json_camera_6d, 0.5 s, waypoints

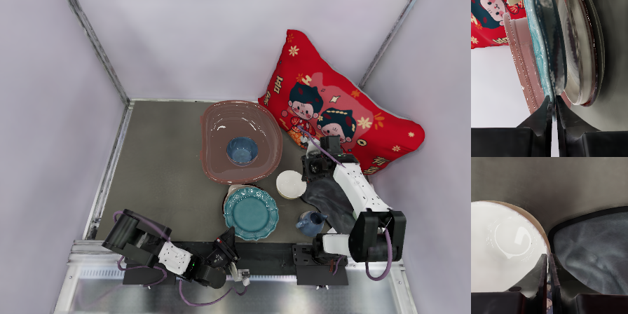R 272 81 967, -28 12 95, 94 -19 30, 4. L -10 267 882, 67 -45 59, -24 61 75, 3. Camera 977, 2 -50 -87
{"right": {"position": [0.272, 0.081, 0.967], "rotation": [-0.215, -0.975, 0.055, 0.936, -0.190, 0.297], "gripper": 0.004}, "left": {"position": [-0.010, 0.267, 0.882], "rotation": [0.702, 0.646, -0.299, -0.244, 0.613, 0.751], "gripper": 0.003}}

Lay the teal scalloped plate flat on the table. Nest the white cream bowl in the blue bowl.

{"right": {"position": [0.270, 0.072, 0.958], "rotation": [-0.209, -0.978, 0.017, 0.928, -0.193, 0.317], "gripper": 0.000}, "left": {"position": [-0.015, 0.257, 0.871], "rotation": [0.741, 0.602, -0.299, -0.189, 0.614, 0.766], "gripper": 0.000}}
